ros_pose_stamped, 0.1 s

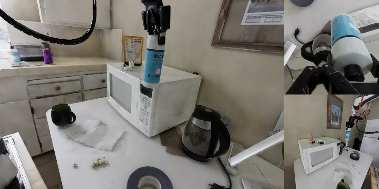R 474 -226 491, 22 -10 -97, 43 90 1, 62. Camera 65 -519 502, 71 59 -38, 66 -75 8
pose: {position: {x: 0.4743, y: -0.2258, z: 0.4909}, orientation: {x: 0.219, y: 0.968, z: -0.023, w: 0.118}}
gripper: {position: 0.0620}

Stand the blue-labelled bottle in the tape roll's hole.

pose: {position: {x: 0.4396, y: -0.2531, z: 0.4674}, orientation: {x: 0.244, y: 0.960, z: -0.034, w: 0.134}}
gripper: {position: 0.0221}
